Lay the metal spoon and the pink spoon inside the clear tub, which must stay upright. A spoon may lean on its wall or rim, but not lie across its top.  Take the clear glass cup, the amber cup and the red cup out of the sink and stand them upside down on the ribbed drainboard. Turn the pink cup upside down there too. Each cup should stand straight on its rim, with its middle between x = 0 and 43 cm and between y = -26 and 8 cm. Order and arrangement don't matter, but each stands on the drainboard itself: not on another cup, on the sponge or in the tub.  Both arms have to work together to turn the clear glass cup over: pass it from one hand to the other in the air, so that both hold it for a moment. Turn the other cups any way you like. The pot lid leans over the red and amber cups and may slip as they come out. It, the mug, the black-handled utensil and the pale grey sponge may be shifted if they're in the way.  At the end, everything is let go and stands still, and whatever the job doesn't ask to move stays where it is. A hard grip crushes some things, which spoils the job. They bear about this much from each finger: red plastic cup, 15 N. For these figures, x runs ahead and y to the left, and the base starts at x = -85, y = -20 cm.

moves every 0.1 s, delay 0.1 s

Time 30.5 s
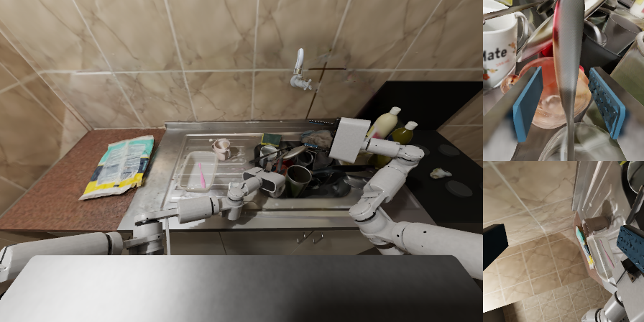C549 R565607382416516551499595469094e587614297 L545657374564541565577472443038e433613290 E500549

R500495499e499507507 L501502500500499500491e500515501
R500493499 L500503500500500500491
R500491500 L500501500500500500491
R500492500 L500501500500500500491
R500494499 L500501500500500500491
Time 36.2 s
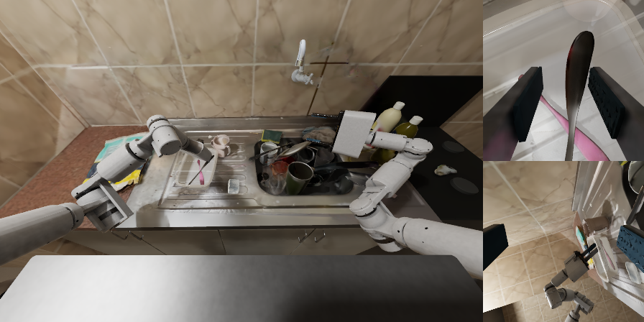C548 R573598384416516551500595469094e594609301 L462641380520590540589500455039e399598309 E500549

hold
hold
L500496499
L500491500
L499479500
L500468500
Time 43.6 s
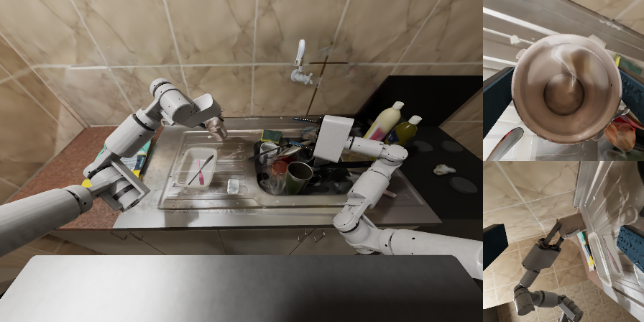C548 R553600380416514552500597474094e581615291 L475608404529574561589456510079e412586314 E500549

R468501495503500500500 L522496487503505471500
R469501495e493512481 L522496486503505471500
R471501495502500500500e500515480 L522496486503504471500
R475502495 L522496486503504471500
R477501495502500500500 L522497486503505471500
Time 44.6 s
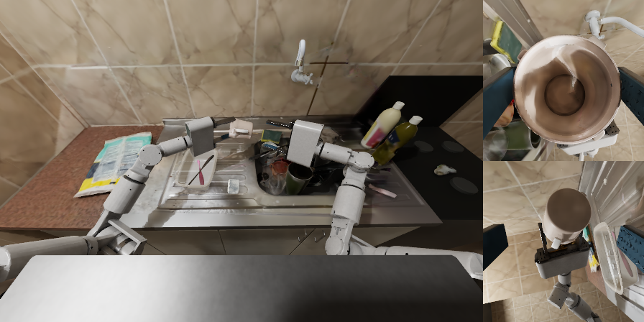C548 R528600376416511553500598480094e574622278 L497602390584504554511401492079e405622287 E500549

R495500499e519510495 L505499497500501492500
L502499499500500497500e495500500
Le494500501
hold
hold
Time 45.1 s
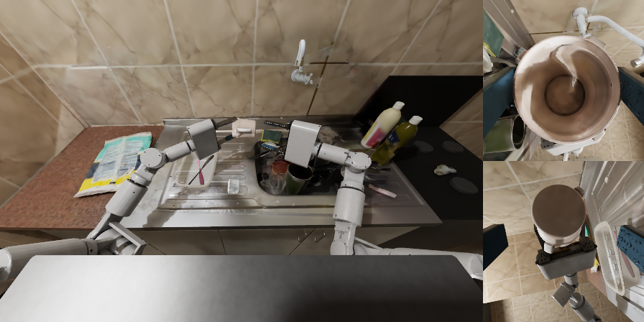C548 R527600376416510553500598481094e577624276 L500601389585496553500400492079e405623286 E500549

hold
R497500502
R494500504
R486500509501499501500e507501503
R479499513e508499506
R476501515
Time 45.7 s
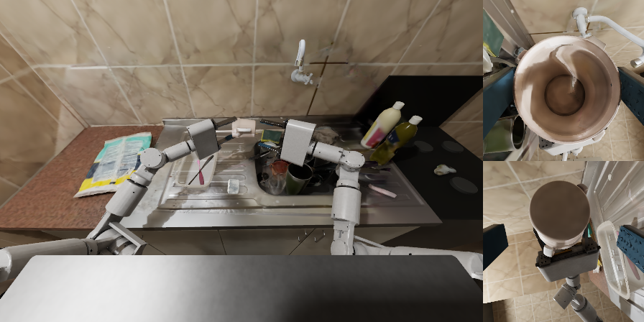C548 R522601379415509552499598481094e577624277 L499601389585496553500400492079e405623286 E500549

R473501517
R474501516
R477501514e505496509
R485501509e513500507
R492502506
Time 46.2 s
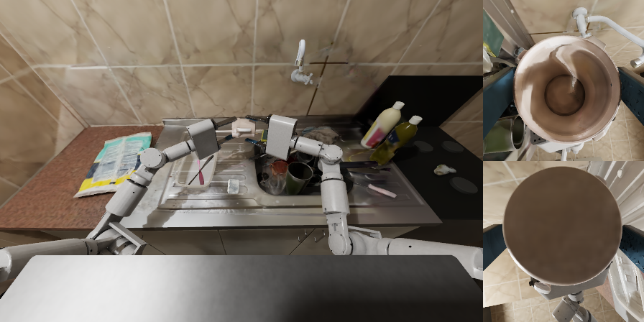C548 R509601386415509552499598481094e576620281 L499601389585496553500400492079e404623286 E500549

R496501503501500500472
R499500501501500500472
R500500500500500500481
R500501500500500500493
R500501500500500500494
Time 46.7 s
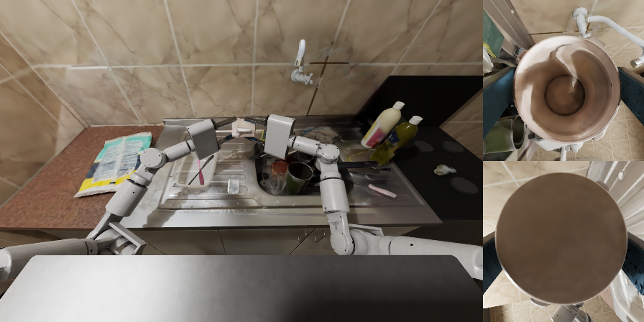C548 R508601387415509552499598482072e578620282 L499601389585496553500400492079e404623286 E500549

R500500500500500500494
R500500500500500500504
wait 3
L500501500500500499516
L500501500500500500516
L500500500500500500509
hold
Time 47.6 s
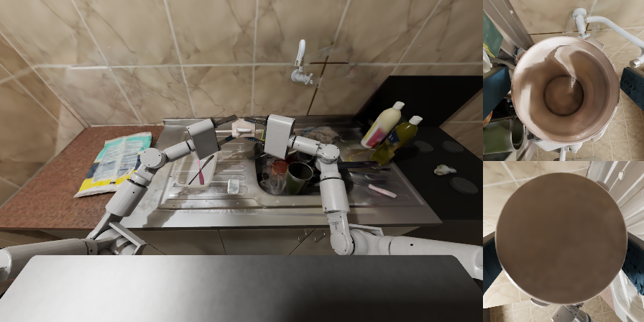C548 R508601387415509552499598482072e578620282 L499601389584495553500400492094e404623286 E500549

hold
hold
L496501496
L491501494
L479502487
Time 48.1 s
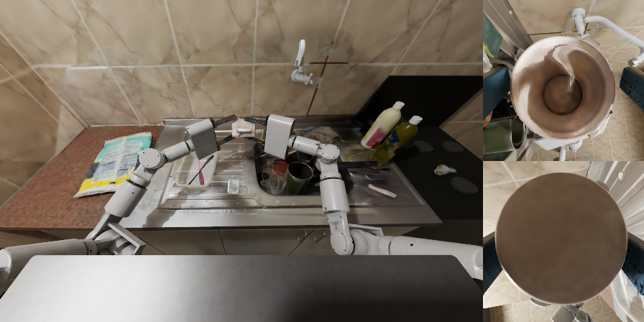C548 R508601387415509552499598482072e578620282 L498600388584495553500400491094e402624285 E500549

Re513503502 L470502481
Re516504503 L457504479499503500500
L447502478498506500500
R499501500501499498500 L441499483496508500500
R498502498502497496500 L440498487495511501500
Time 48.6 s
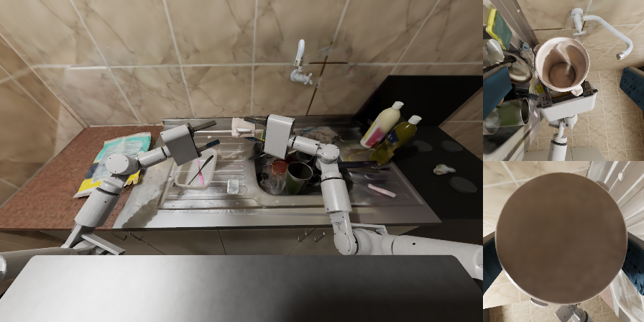C548 R508601387415509552499598482072e581620283 L477601378588496548499400494094e386625278 E500549

R497502497506494492500e521496513 L448497490496510500500
R495503495508491489500e523492518 L458495492497508500500
R494504494511488485500 L472497495498505500500
R492505493514486481500 L484499497499504500500
R493505493514485479500 L492500499
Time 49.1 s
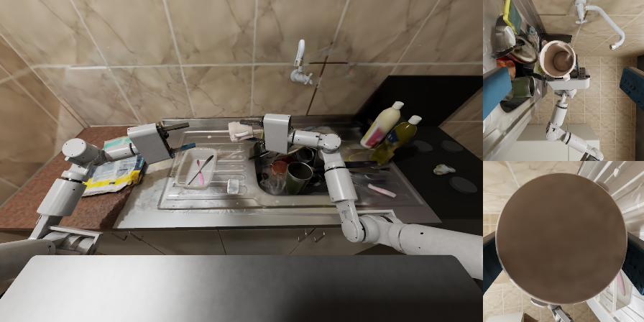C548 R505602385411519540520598498072e588615291 L456600374594500535500400500094e371617280 E500549

R493505492514485479500
R494505493515485479500
R494506493515485479500
R494506494515485479500
R494507494515485479500
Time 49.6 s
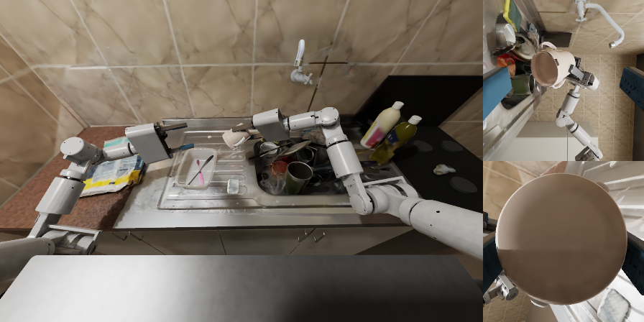C548 R501605380413545523550579534072e592600305 L455600374594499534499400500094e371616281 E500549

R495507495515485478500
R495507495515486478500
R495508495515486479500
R496511495515485479500
R496513496515486479500
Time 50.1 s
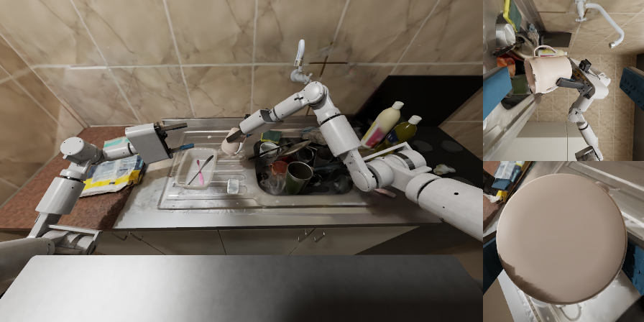C548 R497609376430570516559543569072e587583312 L455600374594499534499400500094e371616281 E500549

R496515496515486479500
R497519497514487481500
R498522498512489483500
R501528500508493488500
R502531502506496493500
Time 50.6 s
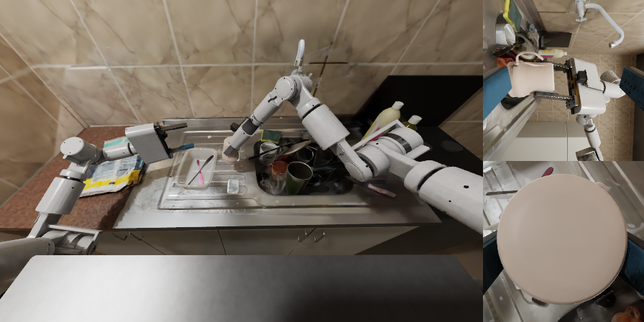C548 R493617372452585520547506588072e578574313 L455600374594499534499400500094e371616281 E500549

R504538504503499496500
R505543504
R505536504
R505528504
R506519504
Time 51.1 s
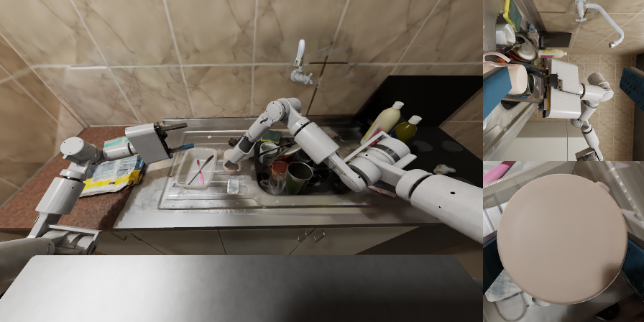C548 R492635372455587521544501590072e577581310 L455600374594499534499400500094e371616281 E500549

R506513504
R505508504
R505505505
R506504505
R506503504
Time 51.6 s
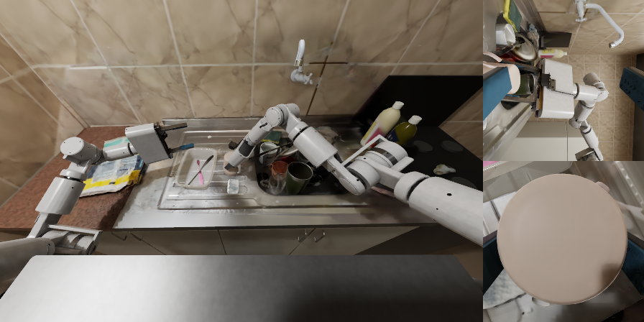C548 R492638372455587521544501590072e577582309 L455600374594499534499400500094e371616281 E500549

R505503504
R505503505
R504502503
R502501501
hold
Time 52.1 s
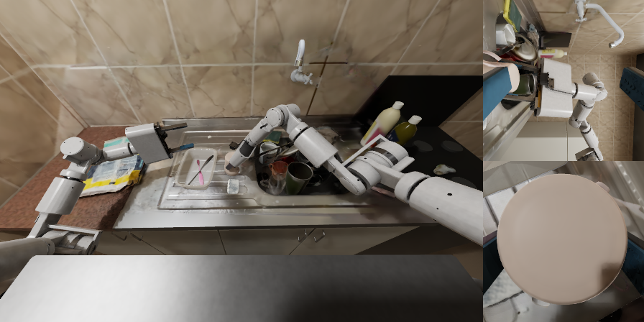C548 R494639372456587522544500590072e578583310 L455600374594499534499400500094e371616281 E500549

hold
R500501500500500500523
R500501500500500500523
R500500500500500500515
R500500500
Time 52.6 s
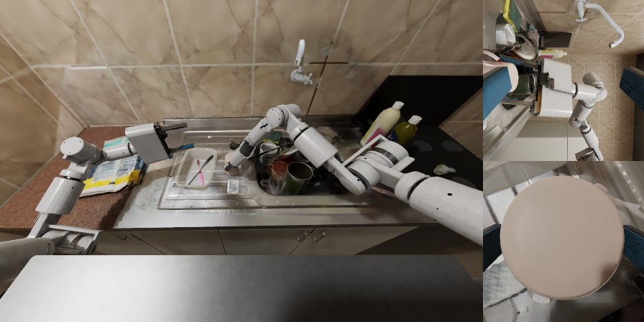C548 R494639372456587522544500590093e578583310 L455600374594499534499400500094e371616281 E500549

hold
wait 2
R503497499
R505493498
R510483496
R514474494
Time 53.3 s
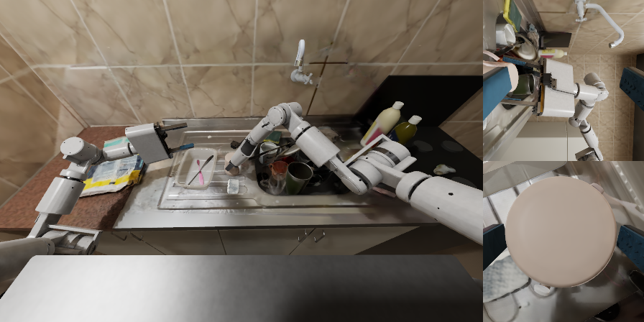C548 R495636372456587522545500590094e580582310 L455600374594499534499400500094e371616281 E500549

R516466493
R515460493
R512464495
R510471496500501499500
R519484491498504496500
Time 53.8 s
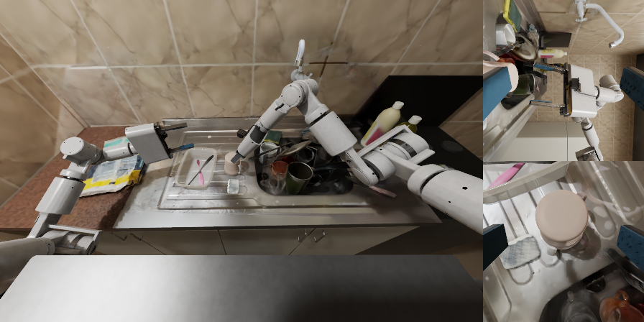C548 R502619368457587522545500589094e586578313 L455600374594499534499400500094e371616281 E500549

R528492486497506494500
R539503481496508491460
R548511477496510489460
R552514475495511488460
R553515474495511488462
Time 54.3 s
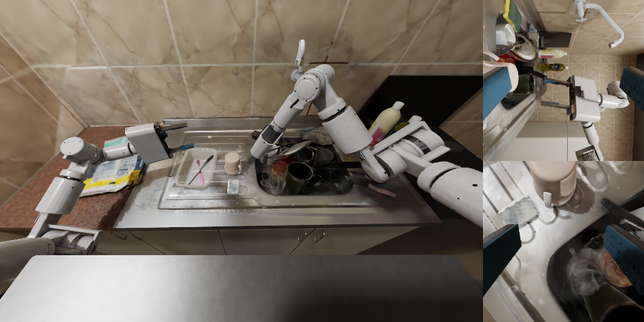C548 R521617359473594521558498582064e593577315 L455600374594499534499400500094e371616281 E500549

R547520476495510489475
R542525479496509490488
R529531487497506494500
R516536494498503497500
R507537498
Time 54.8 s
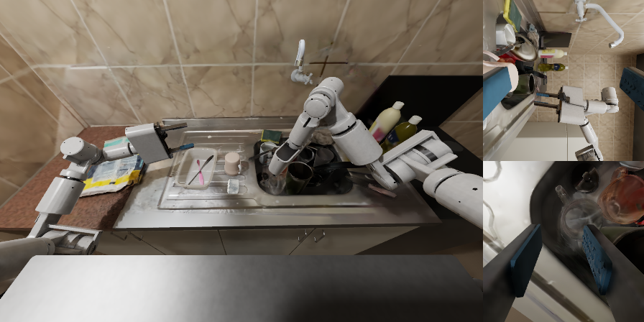C548 R541630349491598517569494572034e602584313 L455600374594499534499400500094e371616281 E500549

R501535501
R500525501
R500516500
R500507500
hold
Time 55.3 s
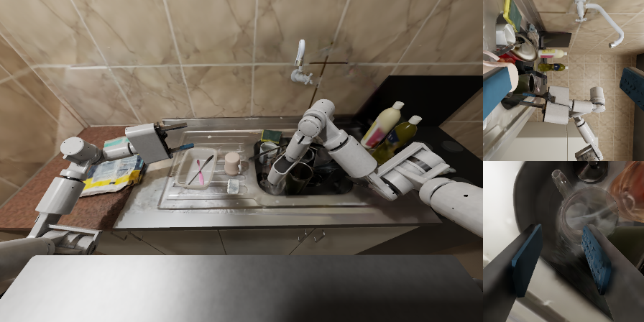C548 R542643349492598516570494571033e604591310 L455600374594499534499400500094e371616281 E500549

hold
hold
R499505501
R499509502
R498518503
R498526504
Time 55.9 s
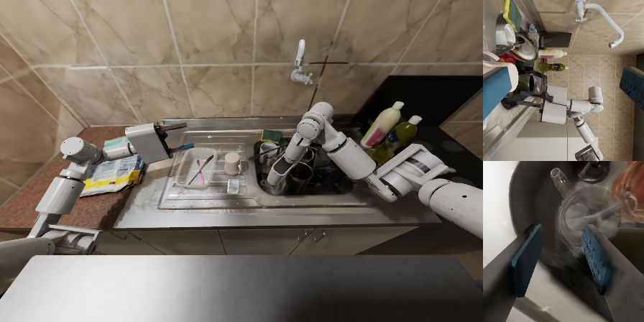C548 R542646350492598517570494571033e604593309 L455600374594499534499400500094e371616281 E500549

R498530504500500499500
R497531505
R497524504
R499518502
R499513501
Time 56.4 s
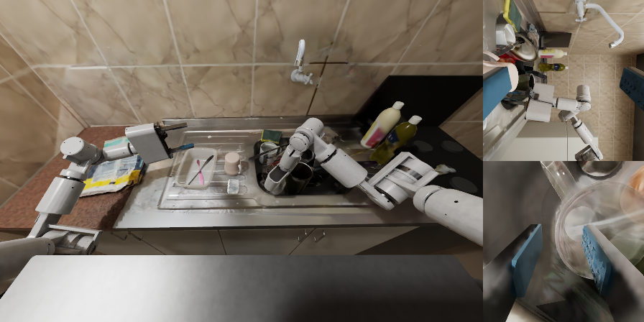C548 R541659352493598517570493571033e603598306 L455600374594499534499400500094e371616281 E500549

R499511501
R499506501500499500473
R500502500500500500473
R500500500500500500483
hold
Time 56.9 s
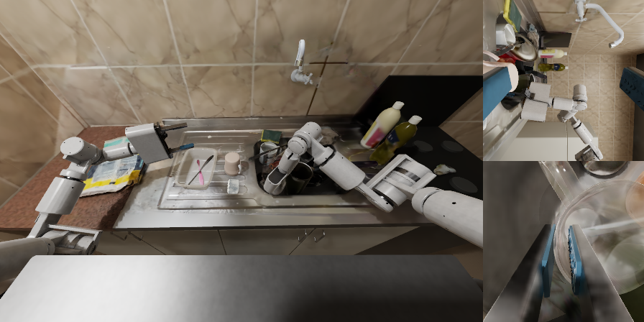C548 R541663353493598517569493572008e603599305 L455600374594499534499400500094e371616281 E500549

hold
hold
hold
R500500500500500500506
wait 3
R497498496 L501500500
R494494493 L502501500
R492482491 L503501500
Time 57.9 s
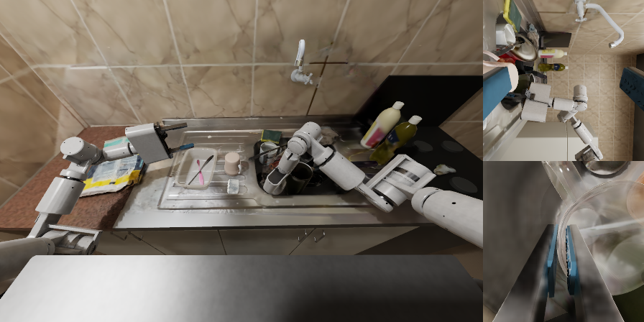C548 R540662352493598517569493572006e603598306 L455600374594499534499400500094e371616281 E500549

R491473490 L504501499
R494459495 L505501498
R498449499 L507501498
R497449503499502504500 L509502498
R495454504498504507500 L510502498
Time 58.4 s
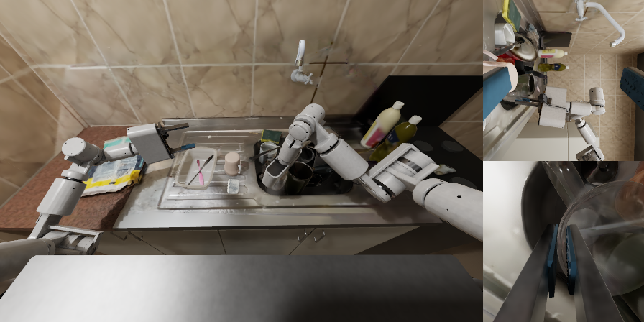C548 R537643348493598516570494571006e600592310 L457600373594499534500400499094e371617280 E500549

R490459508495507514500 L511502498
R485462512493510520500 L513502498
R483469515491513524500 L515501497501500500500
R482474515490514525500 L516501496
R482478514490514526500e502519493 L517501496
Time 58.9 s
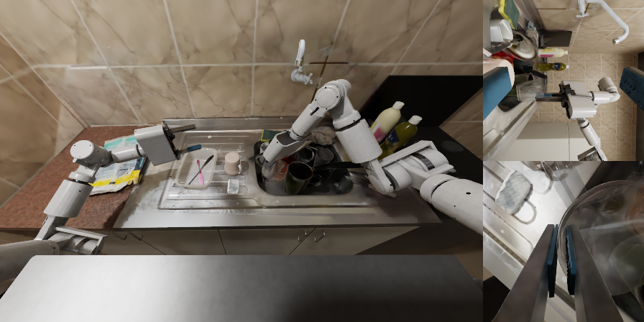C548 R530623354463593509578526557006e601588312 L463601372594499534500400498094e374619280 E500549

R481478515491513526500e500523490 L518501496
R482480515491513526500 L517501496
R482479515491514526500 L516501497501499500500
R482479515490514526500 L515501497
R482478515490513526500 L514501497
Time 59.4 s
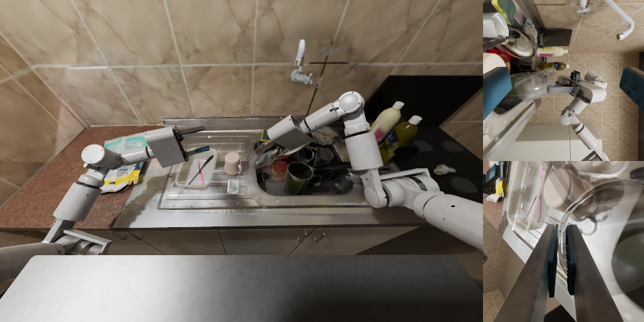C548 R520611362426567510566569530006e601599306 L472601370594499535500400498094e378621280 E500549

R481479515490513526500 L512500498
R482479515491514526500 L511500498
R482479514491514525500 L509500498
R483479514491513525500 L508501498
R486482512492510521500 L506500498
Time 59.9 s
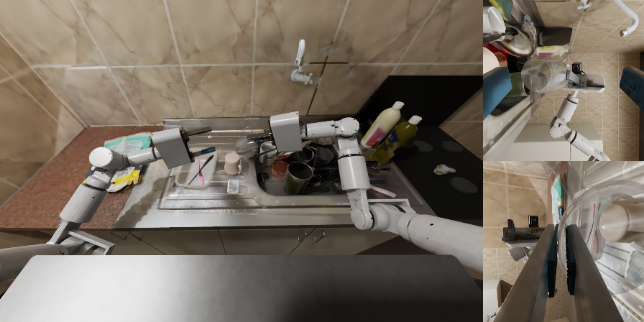C548 R510600370407529523530595503006e593612296 L478601369594499535500400497094e380622279 E500549

R489486510494508517500 L505500499
R492490507496506512500 L503500500
R495494504497504508500 L502500499
R497498502498502503500
hold
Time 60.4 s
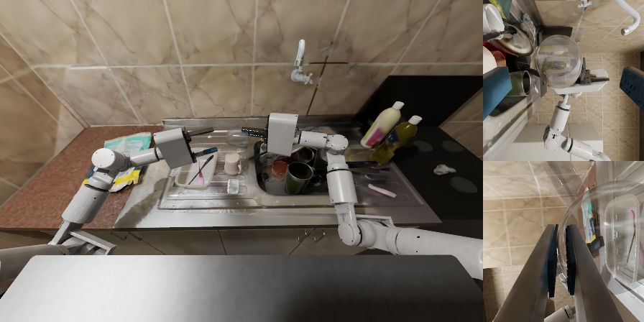C548 R505595374406510532507599492006e585618288 L479601369594499535500400497094e381623279 E500549

hold
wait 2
L504501501
L508502502
L517503504
L524505506
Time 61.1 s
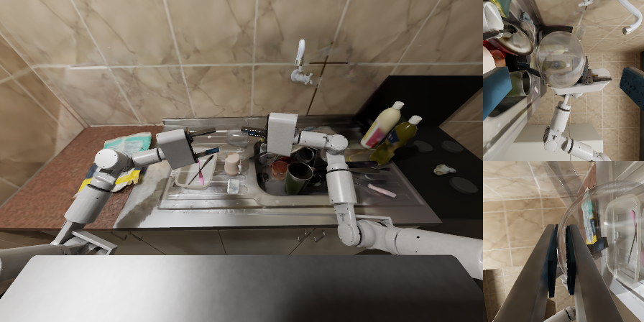C548 R505594374406510533507599491006e584618288 L482602369594499535500400498094e383623280 E500549

L529503508501501500500
L532502510
L529500509
L525499508
L518499507
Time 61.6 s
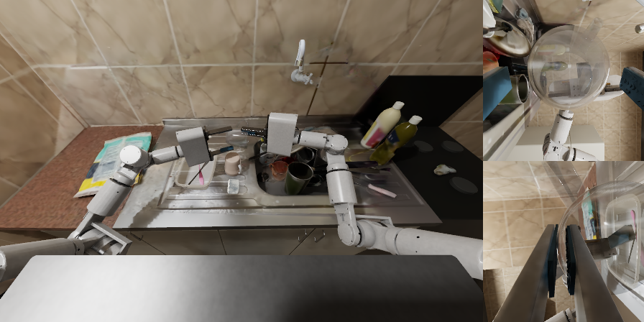C548 R505594374406510533507599491006e584618288 L497604373594499534500400498094e393622285 E500549

L512499504
L505500502500500500474
L501500501500500500474
L500500500500500500483
L500500500500500500494
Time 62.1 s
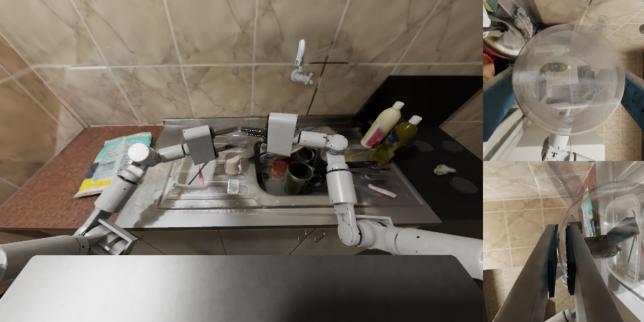C548 R505594374406510533507599491006e584618288 L501603375594499534499400498073e396621288 E500549

L500500500500499500495
L500500500500500500495
L500501500500500500495
L500501500500500500505
hold
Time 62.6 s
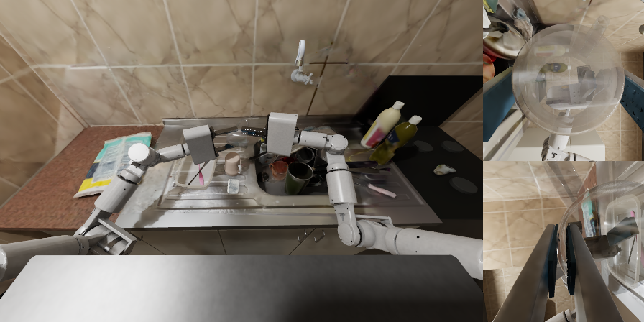C548 R505594374406510533507599492006e584618288 L501603375594499535499400497073e397621288 E500549

hold
hold
R500500500500500500527
R501500500500500500527
R500501500501500500518
R500501500500500500505
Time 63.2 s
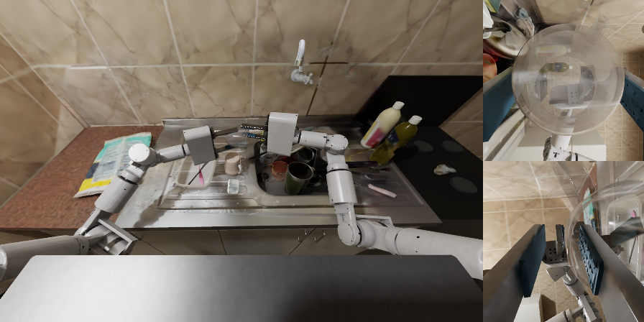C548 R505594374406509533507599492030e584618288 L501604375594499534500400498073e397621288 E500549

hold
hold
hold
R505500499
R511500498
R521501497
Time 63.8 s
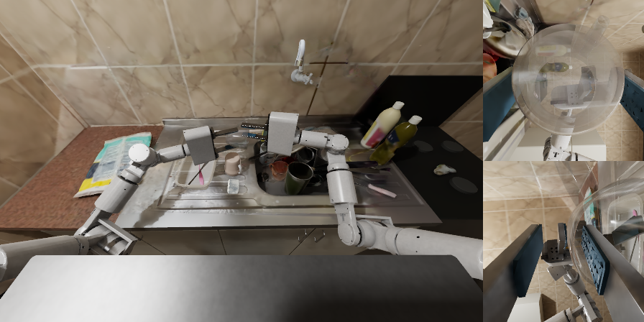C548 R506593374406509533507599492033e585618288 L501604375594499534500400498073e396621288 E500549

R528502495
R529505495502498494500 L496501503501500503500
R527509496503495488500 L492501505501500506500
R525513498504493481500 L482502511502499512500
R522516498506491476500 L474504515503499517500
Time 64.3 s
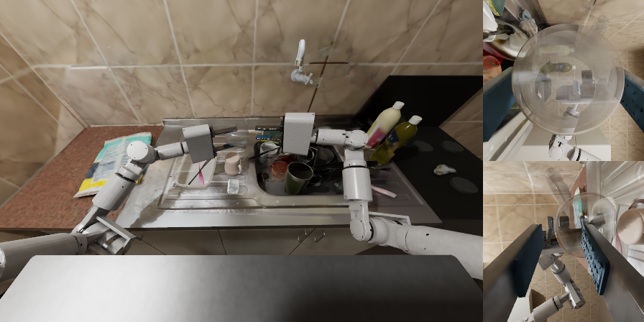C548 R520596371406519528519598496033e596616292 L499604376594505534506400496073e394618291 E500549

R519517499507490473500 L463505521504499523500
R518518499506490472500 L456506526505499528500
R517518499506490472500 L453505529506499531500
R516518500507490472500 L452504529505499531500
R516518500507490472500 L451503529505499531500
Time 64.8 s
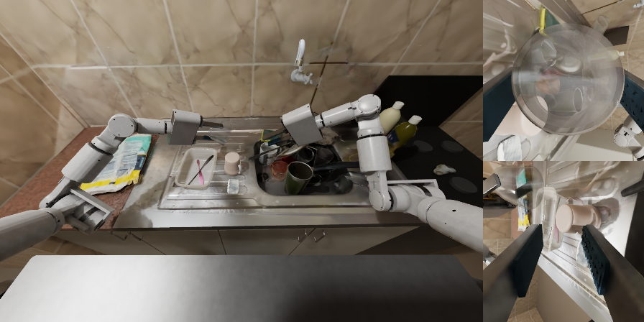C548 R529606370422560516562577513033e606599306 L478607388581545537551415490073e381598304 E500549

R516517500506490472500 L451504529505499531500
R516517500506490472500 L452503528505499530500
R516518500506489473500 L452503528505499530500e514462517
R516520500506489473500 L451504528505499531500e520468515
R516521500507490472500 L453504528505499531500
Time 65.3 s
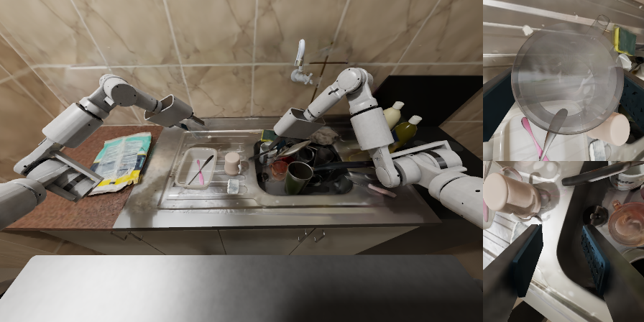C548 R539616370459590513587535535033e604582314 L451611403544578544589457486073e381575315 E500549

R515524500507491473500 L459511525504499527500
R514527501506491475500 L464518522504499523500
R511530501504493481500 L475531514503500516500e518516501
R507532501502495488500 L485539508501500510500e515529498
R503533503501498494500 L495548502500500504500
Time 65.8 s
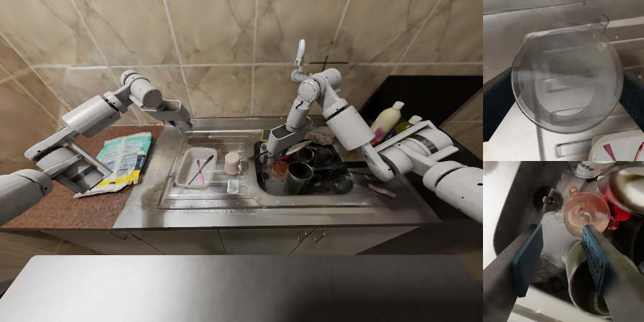C548 R546630370497598519586493550033e596577315 L433621414509586550599498486073e390570318 E500549

R501535503 L499549501
R500526501 L500539500
R500517500 L499528499
R500508500 L500517500e505513496
L500512500e506510497
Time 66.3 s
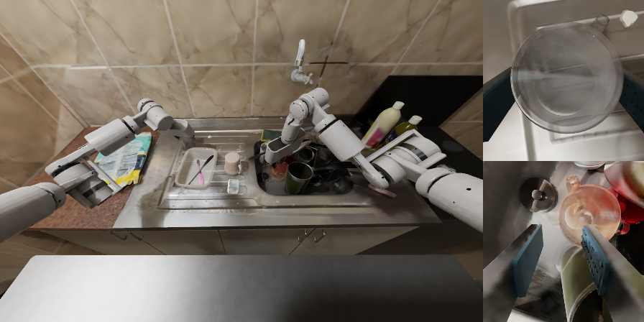C548 R546643371500598519586490551033e595583313 L432640414507586550599500485073e392581316 E500549

L500507500
L500502500
hold
hold
R500504501 L499501500500499500522
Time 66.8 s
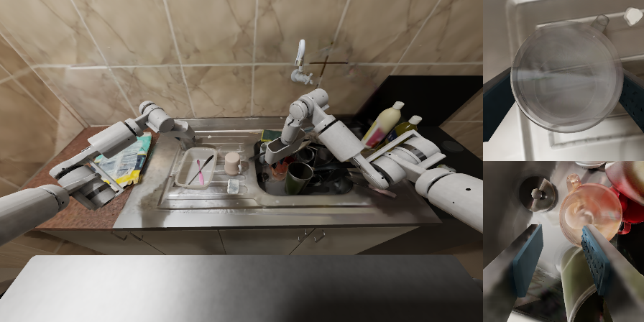C548 R547643371500598519586490551033e595583313 L432642415507586550599500485073e393583315 E500549

R499509502 L499501500500499500522
R499519503 L500500500500500500514
R498527504
R499530504 L500497497
R499530504501499500500 L499493495
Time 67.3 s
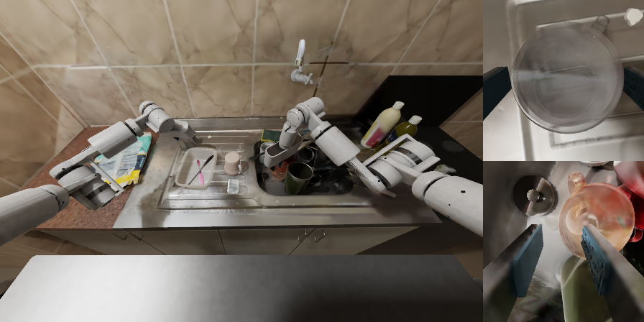C548 R546652373500598519586490551033e594586312 L433641415507586551599500485094e393583315 E500549

R499524504 L498483490
R500519503 L497476486
R500513502 L496466484
R499510502 L496459483
R500506501500500500474 L497461489e498491503
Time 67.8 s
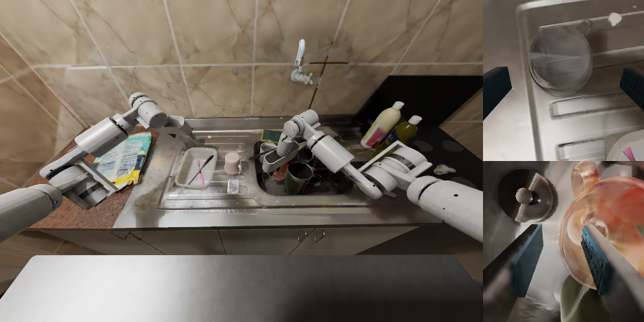C548 R546662375500598520585489551033e593589310 L432629408508586550599500485094e389581315 E500549

R500502500500500500474 L499467495e505491504
R500500500500500500483 L499477498
L500485499
L500494499
hold
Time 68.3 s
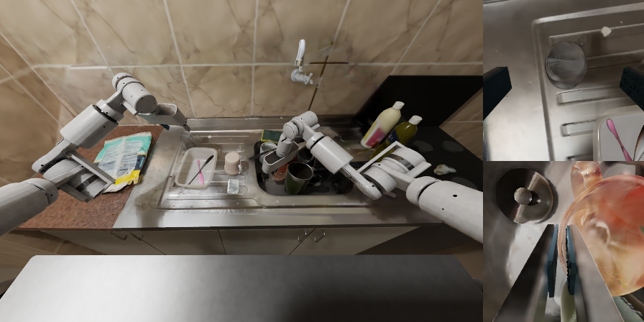C548 R546663375500598520585489551006e592590310 L430616406507586551599500486094e388577316 E500549

hold
R500500500500500500506
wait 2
R496498500499501500500 L502499499500500499500
R492496500 L503498498499500497500
R492484499 L507495495499500494500
R494472499 L511493493499500491500
